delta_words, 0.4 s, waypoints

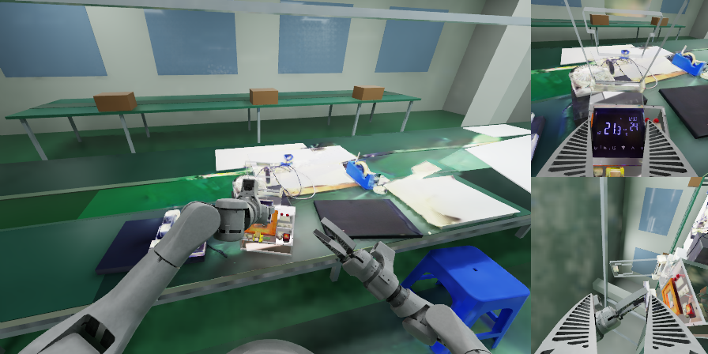R 178 473 503, -70 -35 62, -3 89 46, 89. L -18 492 626, 17 56 81, 98 -5 -17, 88. Base. Camera 685, 0 50 87, 100 -1 0

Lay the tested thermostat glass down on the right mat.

R left 1 down 1 open 1 L right 2 up 41 near 33 cw 9 tipright 23 close 7 B500500500
